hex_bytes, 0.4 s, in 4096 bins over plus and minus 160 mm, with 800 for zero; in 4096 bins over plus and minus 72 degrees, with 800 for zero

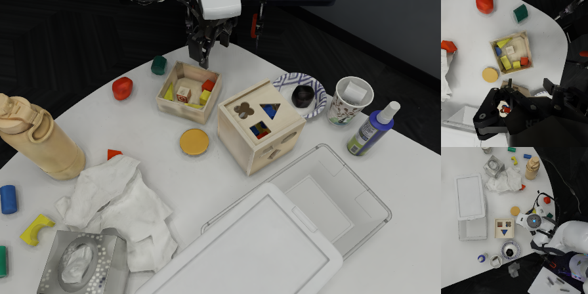R -12 530 501, -1 100 1, 58 0 82, 76. Camera 704, 0 89 45, 100 0 0

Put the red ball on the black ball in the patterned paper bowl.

CC15068FE800800800233
